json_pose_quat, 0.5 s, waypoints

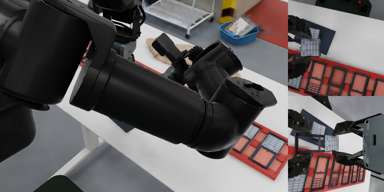R 404 -35 62, -18 68 -71, 97 26 0, 54. L 384 33 83, -1 0 -100, 96 26 -1, 47. Camera -182 -559 763, 55 49 -67, 67 -75 0
{"right": {"position": [0.404, -0.035, 0.062], "rotation": [0.302, -0.562, -0.733, -0.234], "gripper": 0.054}, "left": {"position": [0.384, 0.033, 0.083], "rotation": [0.004, -0.607, -0.795, 0.002], "gripper": 0.047}}

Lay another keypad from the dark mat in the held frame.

{"right": {"position": [0.404, -0.035, 0.063], "rotation": [0.302, -0.562, -0.734, -0.233], "gripper": 0.040}, "left": {"position": [0.388, 0.028, 0.075], "rotation": [-0.003, -0.606, -0.796, -0.002], "gripper": 0.042}}
